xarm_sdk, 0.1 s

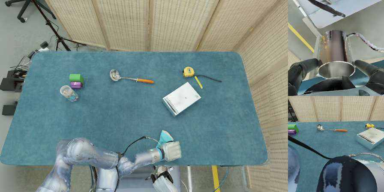R 128 -133 -17, 43 -12 -89, 38 92 6, 61, tips -7 89 121, -25 143 138, -26 77 91, -40 74 78, -56 68 70. L 233 -163 10, -11 5 -99, 13 -99 -7, 26, tips -5 94 114, 15 125 141, 25 76 97, 36 77 77, 51 74 68. Camera 221 -25 869, 36 -1 -93, 1 -100 1
right.set_servo_cartesian([128.3, -132.8, -16.9, 176.3, 26.6, 155.7])
right.set_gripper_position(548)
right.move_thumb(-6.7, 89.0, 120.7)
right.move_index(-24.6, 143.3, 137.7)
right.move_middle(-25.7, 76.7, 90.6)
right.move_ring(-40.2, 73.6, 77.6)
right.move_little(-55.7, 67.9, 70.2)
left.set_servo_cartesian([233.3, -162.6, 9.8, -176.2, 6.1, 8.0])
left.set_gripper_position(228)
left.move_thumb(-4.6, 94.5, 114.2)
left.move_index(15.2, 124.5, 140.9)
left.move_middle(24.9, 75.8, 97.5)
left.move_ring(35.6, 77.1, 77.1)
left.move_little(50.8, 74.0, 67.5)

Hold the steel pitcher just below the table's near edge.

right.set_servo_cartesian([128.4, -132.9, -17.2, 176.3, 26.5, 155.7])
right.set_gripper_position(139)
right.move_thumb(-6.9, 88.6, 121.1)
right.move_index(-24.5, 142.9, 137.7)
left.set_servo_cartesian([271.4, -159.3, 9.7, -176.0, -0.3, 9.0])
left.set_gripper_position(231)
left.move_thumb(-4.5, 94.3, 114.4)
left.move_index(15.2, 125.1, 141.1)
